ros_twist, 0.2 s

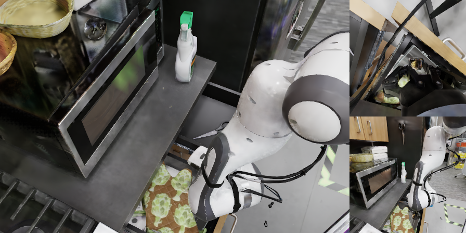R 391 113 -91, 4 8 -100, -86 52 0, 43. Camera 144 437 964, 44 -34 -83, -61 -79 0

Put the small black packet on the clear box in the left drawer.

twist: {linear: {x: 0.000, y: 0.000, z: 0.000}, angular: {x: 0.00, y: 0.00, z: 0.00}}
gripper: {position: 0.003}
